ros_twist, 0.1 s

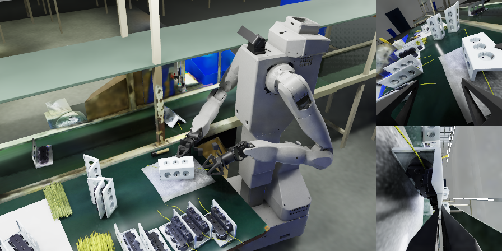R 529 53 83, 70 71 0, 0 0 100, 4. L 445 242 126, 93 -1 -37, -14 -94 -31, 90. Camera 977 1434 1281, -28 -78 -56, -94 34 0

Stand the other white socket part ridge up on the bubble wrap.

right_twist: {linear: {x: -0.006, y: 0.005, z: -0.002}, angular: {x: 0.00, y: 0.00, z: 0.00}}
right_gripper: {position: 0.000}
left_twist: {linear: {x: 0.000, y: 0.000, z: 0.000}, angular: {x: 0.00, y: 0.00, z: 0.00}}
left_gripper: {position: 0.089}
